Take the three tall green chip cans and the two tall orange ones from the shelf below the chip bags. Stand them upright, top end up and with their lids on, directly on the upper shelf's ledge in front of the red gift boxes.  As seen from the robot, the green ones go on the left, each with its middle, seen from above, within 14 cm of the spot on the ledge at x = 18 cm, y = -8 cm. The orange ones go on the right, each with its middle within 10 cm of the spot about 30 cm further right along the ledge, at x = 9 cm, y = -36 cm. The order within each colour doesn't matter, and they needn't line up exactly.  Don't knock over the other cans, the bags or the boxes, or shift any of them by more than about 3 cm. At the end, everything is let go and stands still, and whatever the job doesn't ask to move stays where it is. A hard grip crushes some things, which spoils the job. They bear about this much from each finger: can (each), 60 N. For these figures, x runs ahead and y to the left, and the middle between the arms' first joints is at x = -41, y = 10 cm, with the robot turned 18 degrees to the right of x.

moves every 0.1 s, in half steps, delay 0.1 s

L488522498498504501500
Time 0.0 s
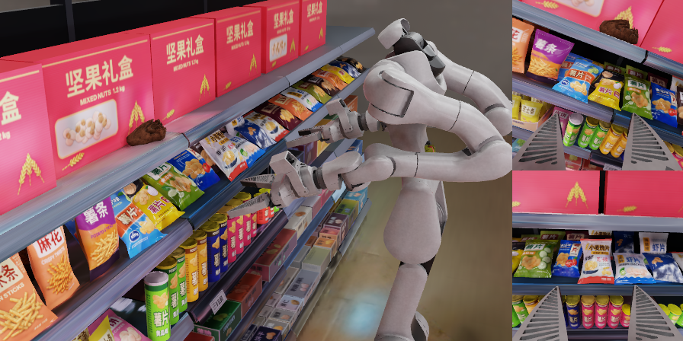C520 R530656756413533537538496593119e674618676 L486660635414536535524469592119e640617588

L476542499494508502500
L469558504495510504494e451546444
L465562504495510504494e444544432
L464558502493512505500
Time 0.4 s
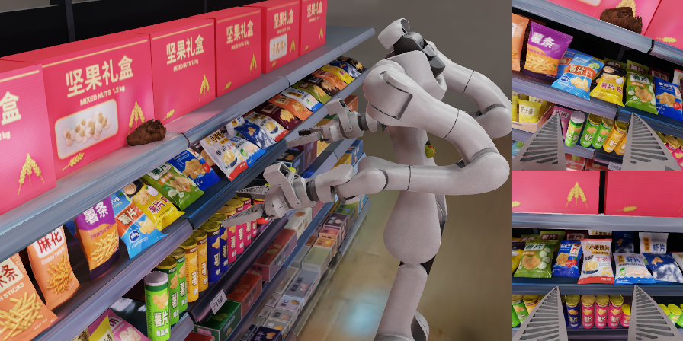C520 R530656756413533537538496593119e674618676 L482667634415536538528471592116e636622584

L462556502493512505500
L462558502496512506500
L461560499494510507500
L461560499493510505492e445536475
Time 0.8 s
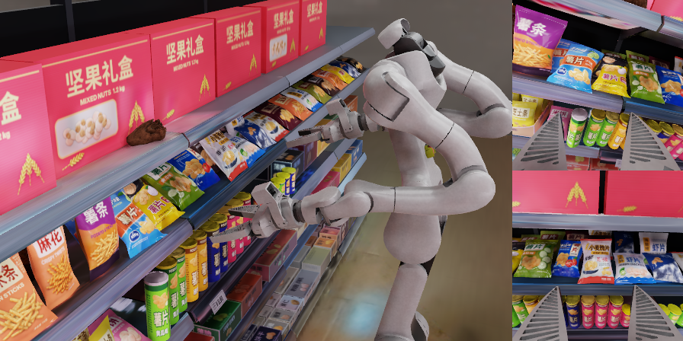C520 R530656756413533537538496593119e674618676 L475682634417535543537476590113e624631576

L461560499493512505492e442534474
L461558499493512505500
L461560499491512506496
L460560497491512506500
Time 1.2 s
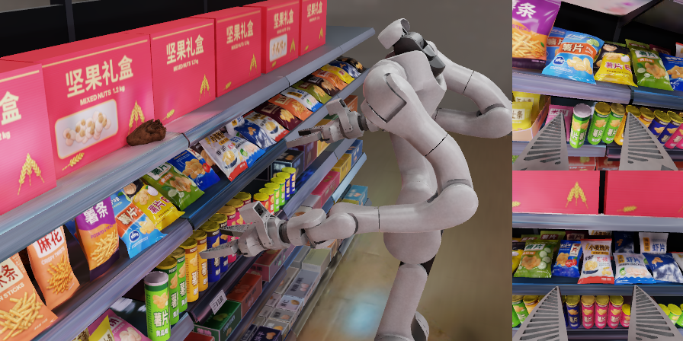C520 R530656756413533537538496593119e674618676 L469693633419536547543481588104e615637572

L460558497491512506500
L460558497494510507495
L460560497494510507495
L461560499493510505500
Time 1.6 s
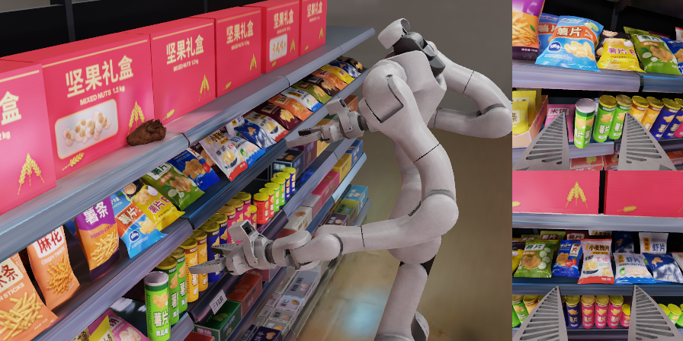C520 R530656756413533537538496593119e674618676 L461707632422535552551487585097e602643570

L459558499493510505495
L459558499493512505495
L461558499493510505500
L458556498493510505495
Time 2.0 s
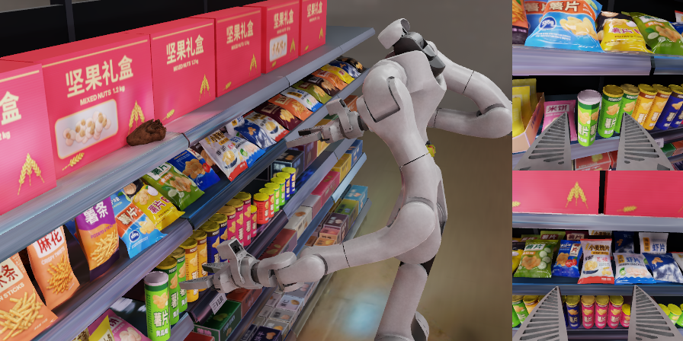C520 R530656756413533537538496593119e674618676 L454720632425536556557493582091e589648570

L461554501495510504495
L465542499495508504500
L471534499495508504500
L482516499497504503500
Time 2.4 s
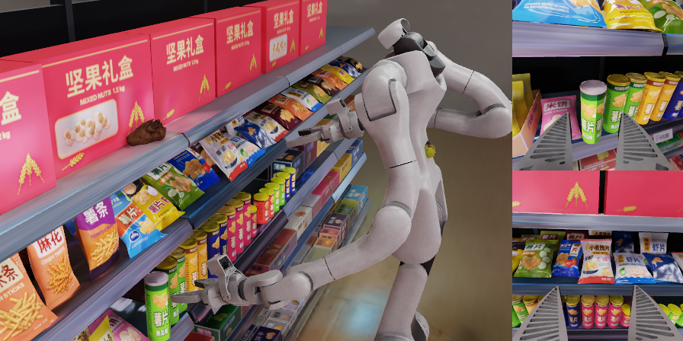C520 R530656756413533537538496593119e674618676 L448731631428537559562497578086e577650572

L485512500499504503500
L487518501499504503500
L485518500497504503500
L487514501
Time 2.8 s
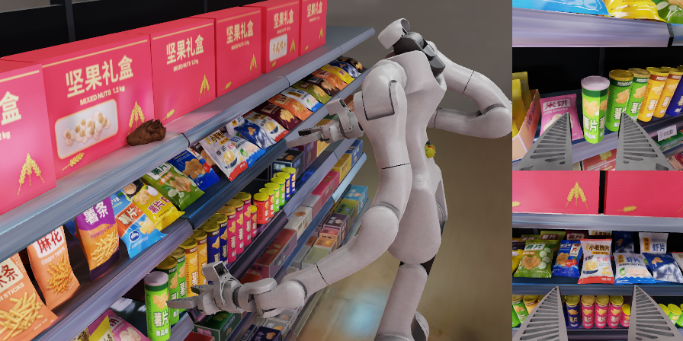C520 R530656756413533537538496593119e674618676 L446735631429536560564498577086e570651573

L490510502
L493510503498504501500
L494508500
L491508499
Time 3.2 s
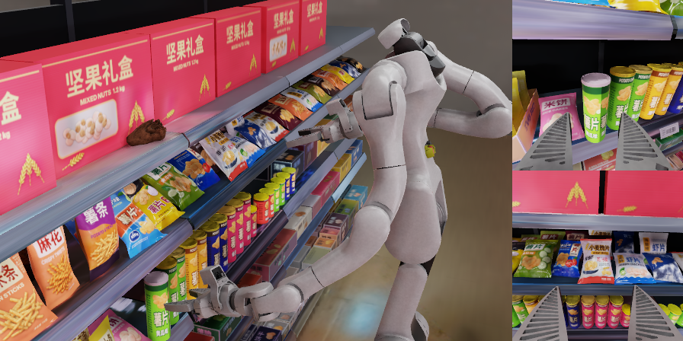C520 R530656756413533537538496593119e674618676 L444737631430536561565499576086e566652574

L494508500
L494506502498502501500
hold
hold
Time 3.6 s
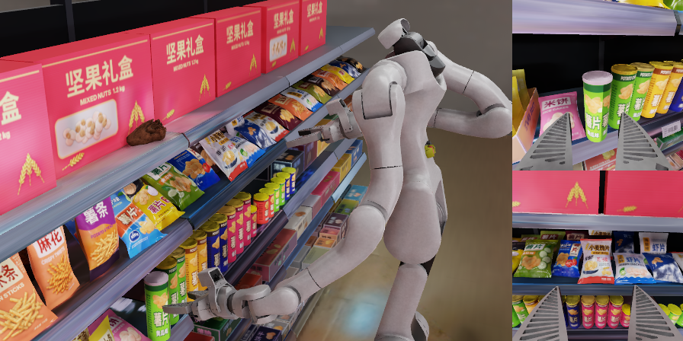C520 R530656756413533537538496593119e674618676 L443739631430537561566500575086e563652575

hold
hold
L482500518
L463500537
L447498545
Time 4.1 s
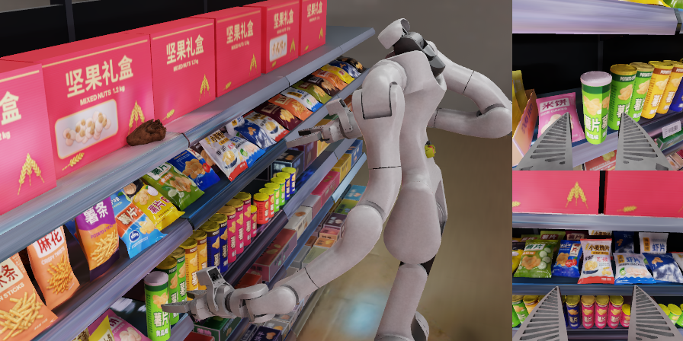C520 R530656756413533537538496593119e674618676 L442739632430537562567501575086e562652575

L449498544
L461496531
L467498526
L471502525
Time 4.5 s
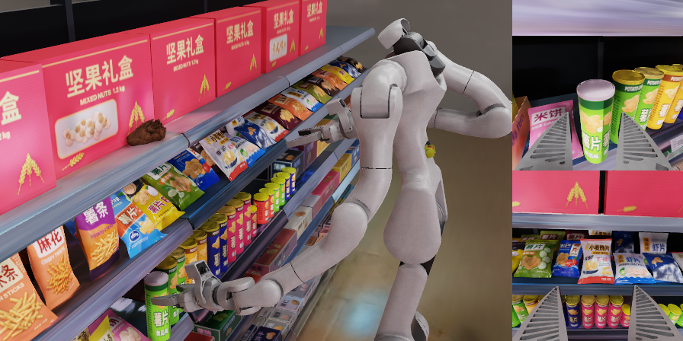C520 R530656756413533537538496593119e674618676 L433739641430537562567501575086e553652580

L478500520
L480498515
L484500513
L484500513
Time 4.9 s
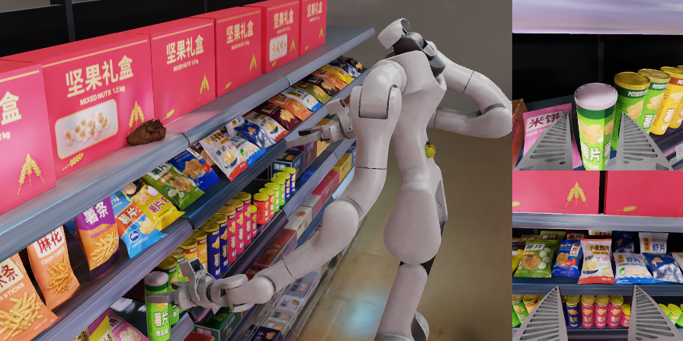C520 R530656756413533537538496593119e674618676 L429739644430537562566501575086e549652583

L487498512
L491498506501500502495
L496500502500500500495
L499500503500500500490
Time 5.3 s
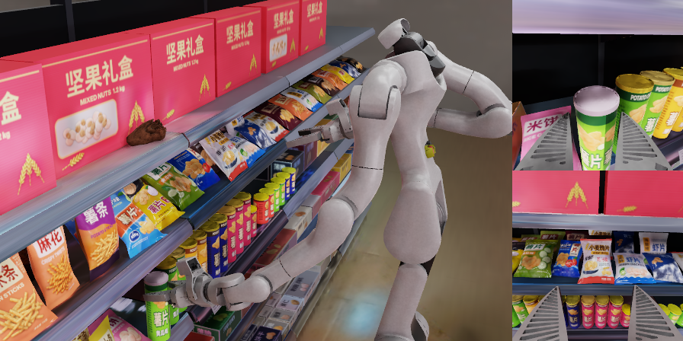C520 R530656756413533537538496593119e674618676 L427739646430536562566501575082e546652584

L501500502500500500490
L502502499500500500490
L502502499500500500490
L500500500500500500490
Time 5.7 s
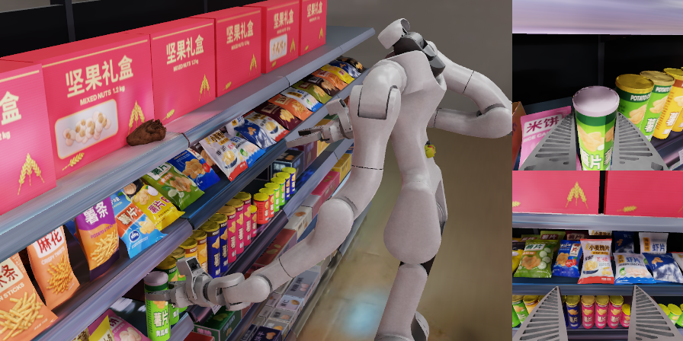C520 R530656756413533537538496593119e674618676 L427739646430536562566501575069e546652584

L500500500500500500490
L500500500500500500495
L500500500500500500495
L500490500500500500495
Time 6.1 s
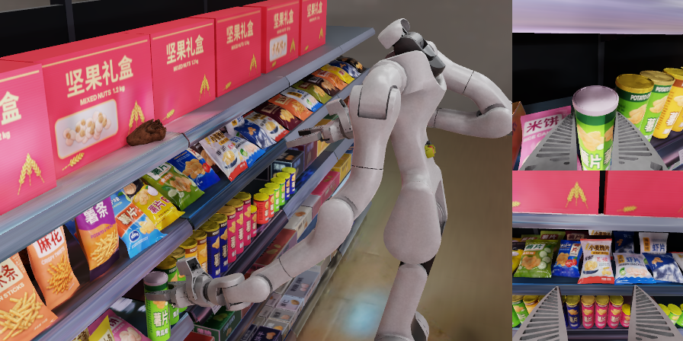C520 R530656756413533537538496593119e674618676 L427739646430536562566501575066e546652584

L500480500500500500505
L499484498
L498494496
L497498497
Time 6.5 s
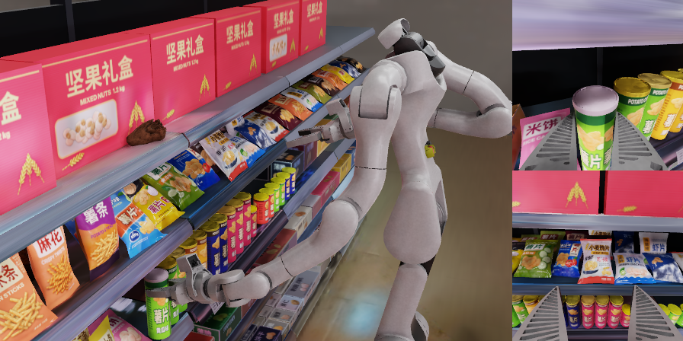C520 R530656756413533537538496593119e674618676 L427737647431537562567501574066e549652583

L497496497
L497496497
L497496497
L497498497
hold
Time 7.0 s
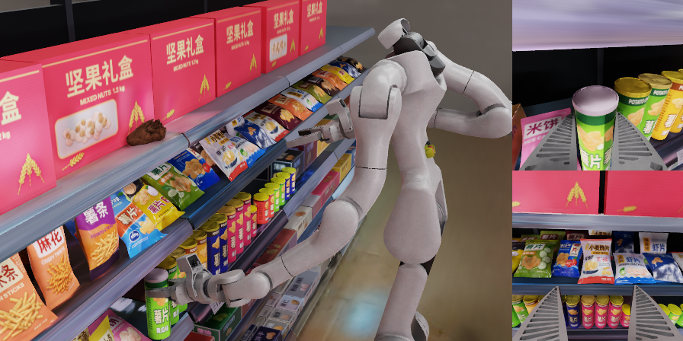C520 R530656756413533537538496593119e674618676 L427737646430537562567501574066e550652583

hold
L518498482
L540496465
L560496456
L566496456499504498500
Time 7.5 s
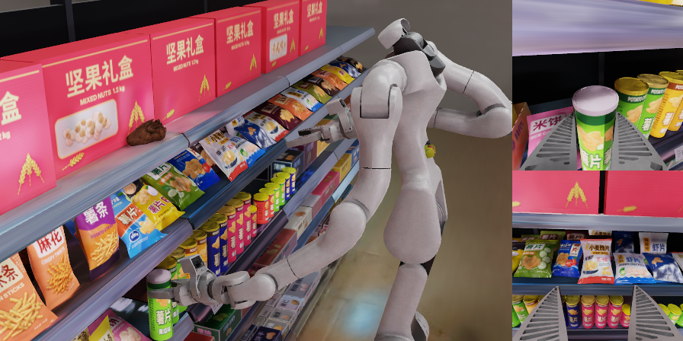C520 R530656756413533537538496593119e674618676 L431735642430536561566501575066e554652580

L569496457
L544500471
L559480474497506499500
L578454468500510500500
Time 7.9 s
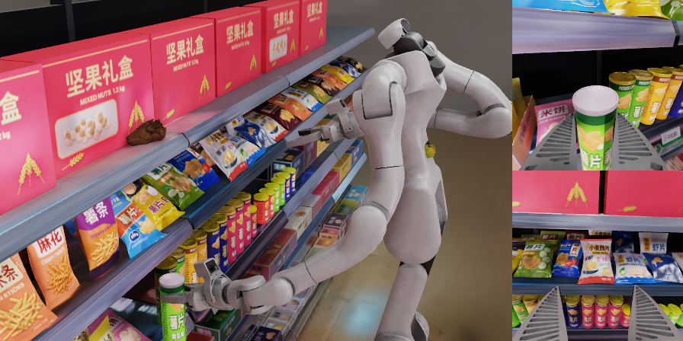C520 R530656756413533537538496593119e674618676 L441733635431536563567501574066e565651573

L570432482499520498500
L548418502497528499500
L523396514498528501500
L519392520497528499500
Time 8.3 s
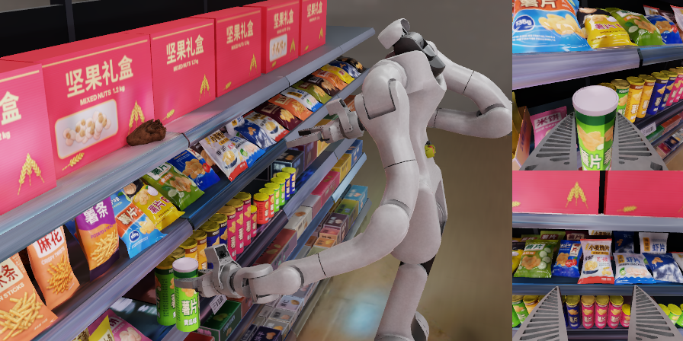C520 R530656756413533537538496593119e674618676 L451717632440536571577500564066e574645563

L517390526497528499500
L516390524498528501500
L514392524498528501500
L515392526498528501500
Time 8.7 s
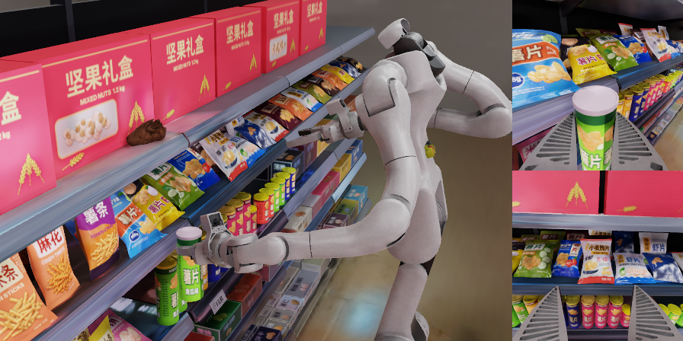C520 R530656756413533537538496593119e674618676 L454695636454536581587500549066e571637554

L515390531498528501500
L514388535498528501500
L516390539498526501500
L515392542498524501500
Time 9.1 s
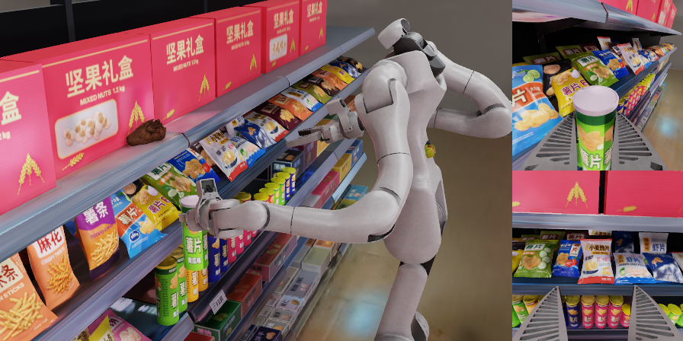C520 R530656756413533537538496593119e674618676 L456675641468536588594500534066e564630549

L517394547498522501500e447440476
L518394551499518503500e451434475
L522404554496510502500
L523406557
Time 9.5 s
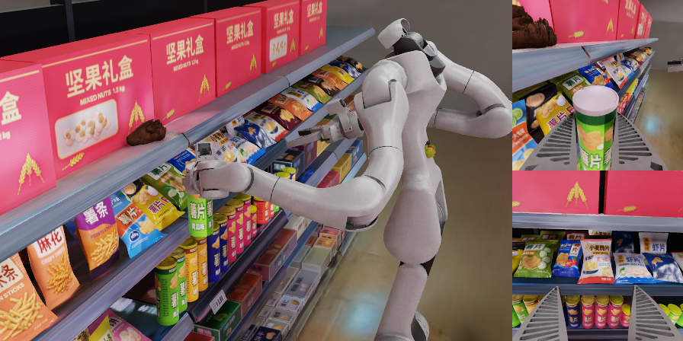C520 R530656756413533537538496593119e674618676 L460651652482536591598500519066e554620545

L526408563
L527410567
L527412571
L527412571
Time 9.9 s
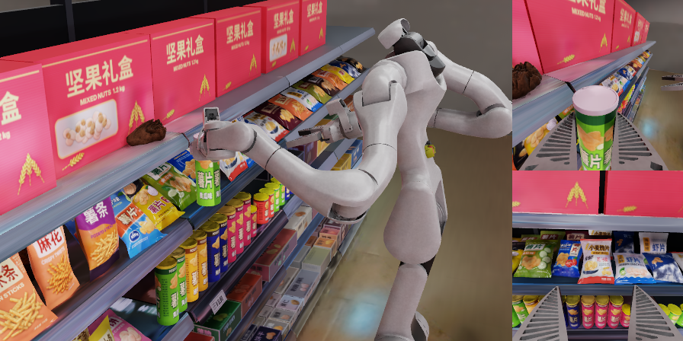C520 R530656756413533537538496593119e674618676 L465633664483537591598500519066e549615545

L528412573
L526412574500502504500
L523410573
L522406571
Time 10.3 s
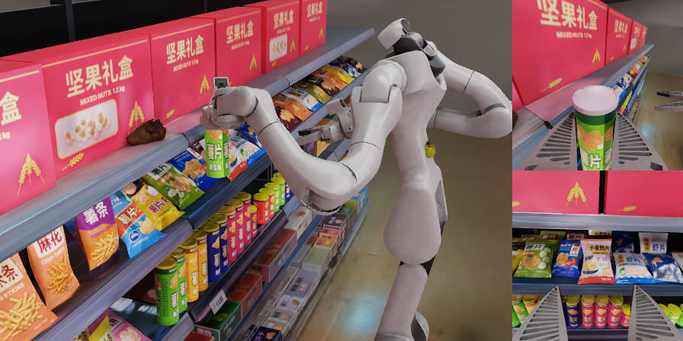C520 R530656756413533537538496593119e674618676 L470619678484537592598499518066e540613548

L520402572e423442527
L519398572e425420524
L509400565500498506500
L509396565500498506500
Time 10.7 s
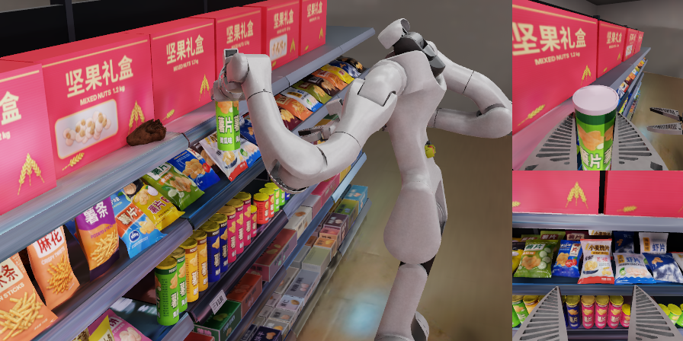C520 R530656756413533537538496593119e674618676 L478601695486537592599498516066e523602554

L513390568501498508500e434400535
L513384570503498507500e440394539
L489400563504490509500
L475420562504486509500
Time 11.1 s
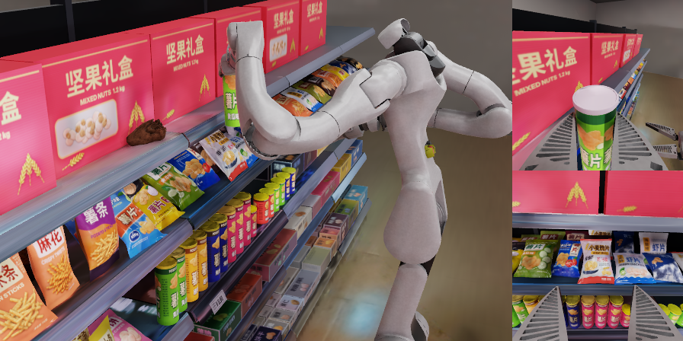C520 R530656756413533537538496593119e674618676 L482586710484539591598498518066e509586563

L476440564504486505500
L467460561505484502500
L454480557503480503500e467476552
L452492556503478501500e469482556
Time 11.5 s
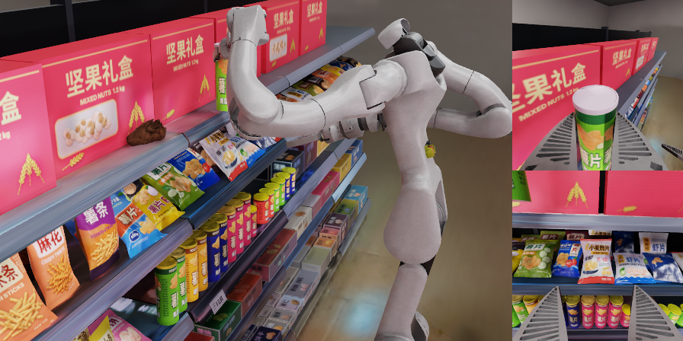C520 R530656756413533537538496593119e674618676 L476579721473538588596501529066e501579574

L471486535503486501500
L472492537
L460504544
L460510544
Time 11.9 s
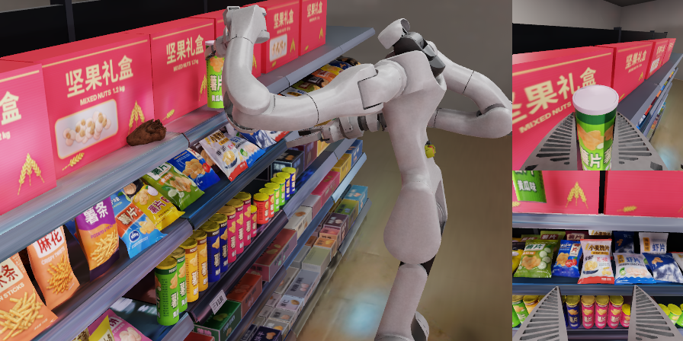C520 R530656756413533537538496593119e674618676 L468579730465537586593501537066e496577582

L474508532
L478510526
L479512522
L483514518
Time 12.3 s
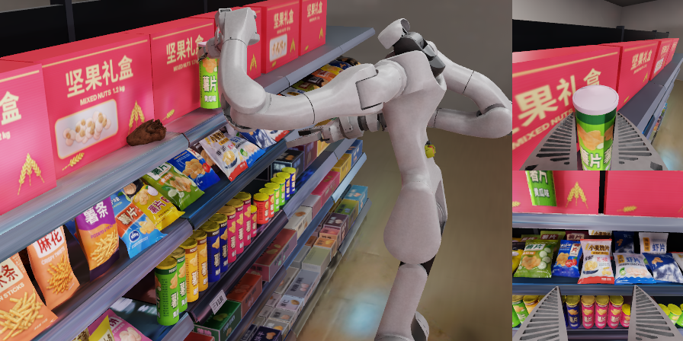C520 R530656756413533537538496593119e674618676 L463581736466537586593501537066e494578588

L486514514
L490508508
L493508505
L494512502
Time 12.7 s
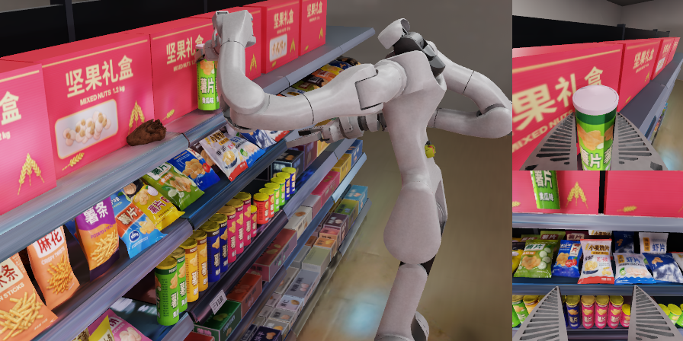C520 R530656756413533537538496593119e674618676 L461583738466537586593501536066e493579590

L494514502
L497512503
L497512503
L497512503
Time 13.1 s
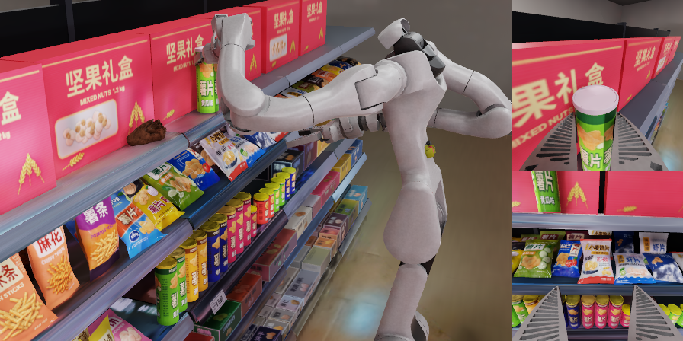C520 R530656756413533537538496593119e674618676 L460585739466537586593501537066e493580590

L496506502
hold
hold
hold
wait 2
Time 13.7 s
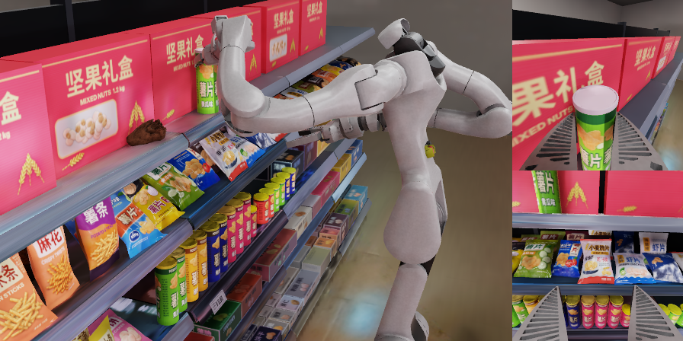C520 R530656756413533537538496593119e674618676 L460586739466537586593501537066e493581590

hold
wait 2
L500502500500500500517
L500502500500500500517
L502500499500500500511
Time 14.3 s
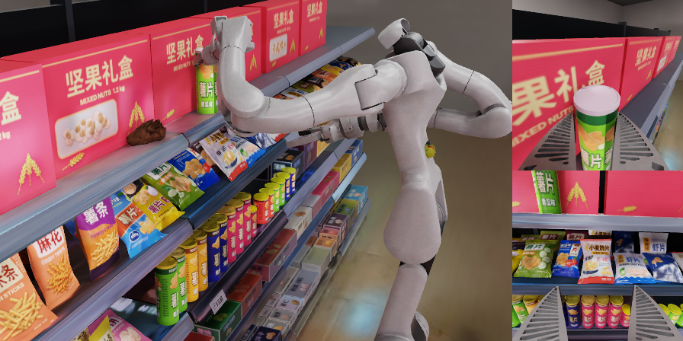C520 R530656756413533537538496593119e674618676 L460586739466537586593501537076e493581590

hold
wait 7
L509498475
L518500449
L528516441
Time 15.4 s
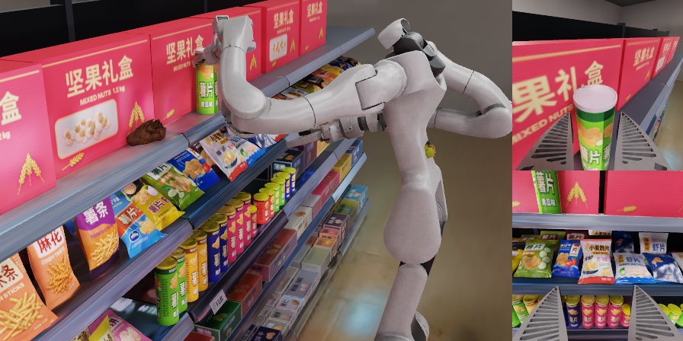C520 R530656756413533537538496593119e674618676 L462586736466536587593501536081e494581587

L538530444501500502500
L544536448
L547548457502500499500
L548552465
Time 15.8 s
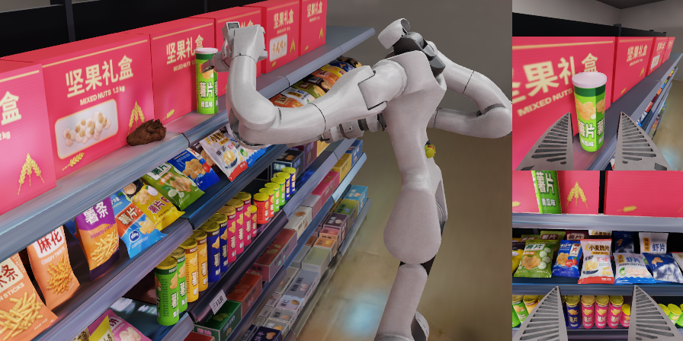C520 R530656756413533537538496593119e674618676 L469588727466535587593502536081e499584576

L550558469502498499500e535538458
L533540480e523530476
L529552482
L530554477503498501500
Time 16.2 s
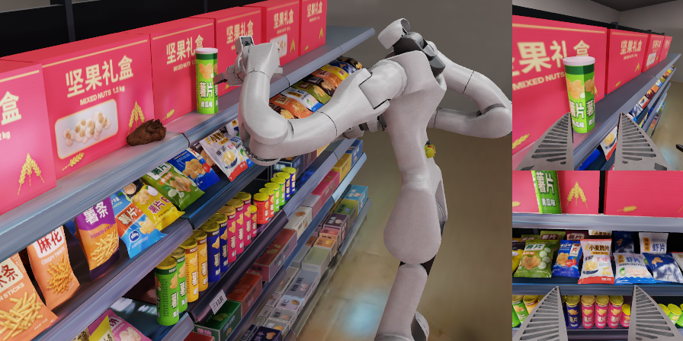C520 R530656756413533537538496593119e674618676 L478597720465533588593501537081e507590567

L539568473
L527554482
L514558486499492498500
L507564484501484502500
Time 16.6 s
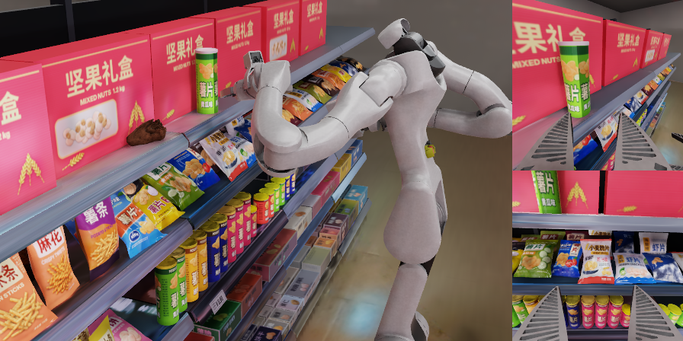C520 R530656756413533537538496593119e674618676 L483607716463531587592501539081e513594561

L515580483500482500500
L513554488501490497500e512544502
L508552493501490497500e513550506
L501570491499486498500
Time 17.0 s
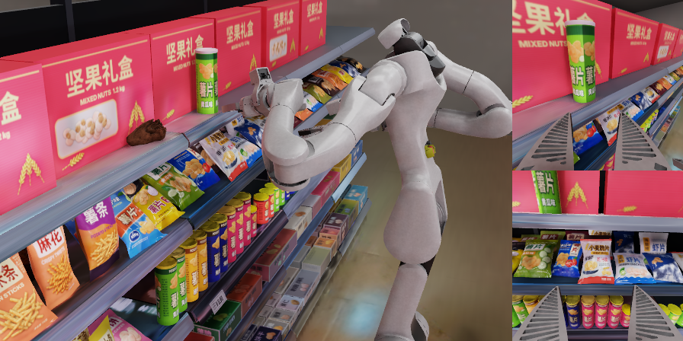C520 R530656756413533537538496593119e674618676 L484618713454530583588502548081e516601560

L503578492501486497500
L502550495502492499500
L503552492501490497500
L498564490502486499500e529568512
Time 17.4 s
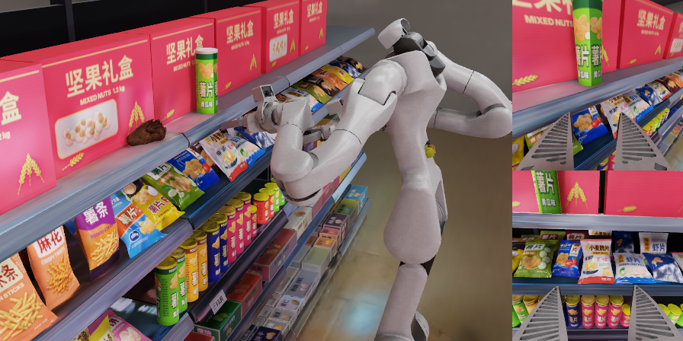C520 R530656756413533537538496593119e674618676 L484629712447530579584502555081e518609561

L500576489502484499500e539578512
L503560492498490496500
L497556488500490496500
L488562481500486500500
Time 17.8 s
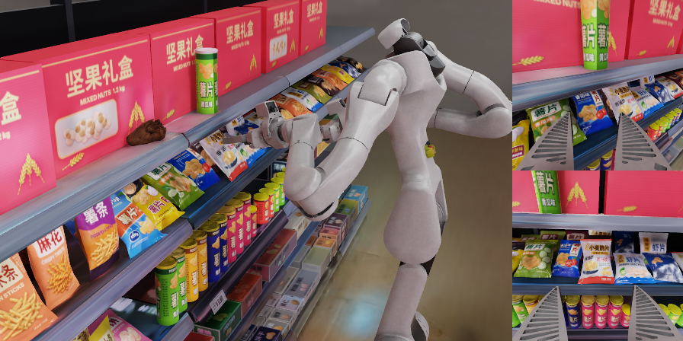C520 R530656756413533537538496593119e674618676 L483641710440529574578501563081e525622563

L491580478499484498500e555560503
L494552485501490497500e548550502
L501560482500492496500
L491566473500488500500
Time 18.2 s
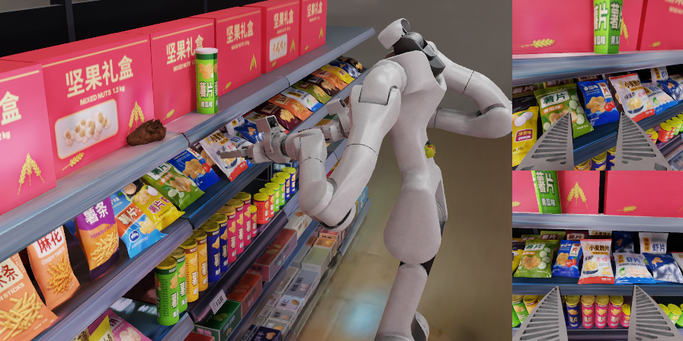C520 R530656756413533537538496593119e674618676 L481652706433529569572501569081e532630563

L490576470499486498500
L494552481499490498500e546532501
L490548476e542514485
L491564467498502496500
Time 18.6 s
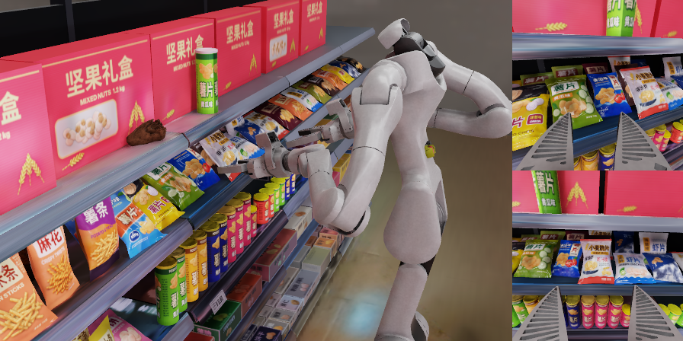C520 R530656756413533537538496593119e674618676 L479661702428528564567501574081e538634563

L487572458
L490550470
L489546468496502500500
L482550460
